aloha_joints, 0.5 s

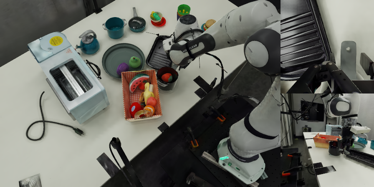R joints -28 15 14 -135 -6 150 -110, 501 -113 60, 0 0 -100, -98 -21 0, 49. Camera 113 469 1059, 35 -29 -89, -65 -76 -1
[-0.482, 0.259, 0.251, -2.352, -0.112, 2.610, -1.925, 0.55]

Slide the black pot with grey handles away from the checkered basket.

[-0.482, 0.260, 0.250, -2.351, -0.112, 2.610, -1.925, 0.11]
